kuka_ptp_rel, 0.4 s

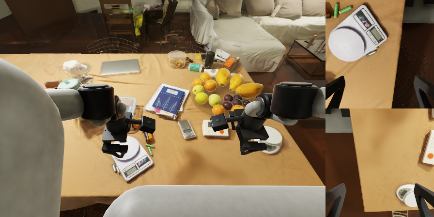R joints -54 73 -74 -141 -8 58 -57, 356 -186 264, 3 -1 -100, 100 0 3, 89. L joints -53 74 -74 -141 -7 59 -58, 348 194 255, -1 2 -100, -100 -3 1, 89. Torso joints 720. Base. Camera 63 59 704, 70 1 -71, 1 -100 0

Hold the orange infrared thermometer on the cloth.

SET_base({forward 20.4, left -1.6, turn_left 0.00})
